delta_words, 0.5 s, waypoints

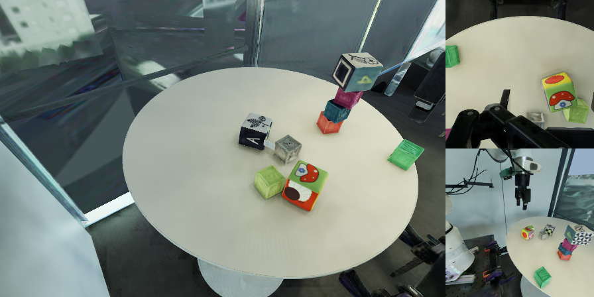R 326 220 304, 3 100 0, -81 3 -59, 87. Camera 523, 0 71 70, 100 0 0

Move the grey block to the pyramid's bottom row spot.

R left 116 down 141 away 148 ccw 2 tipleft 1
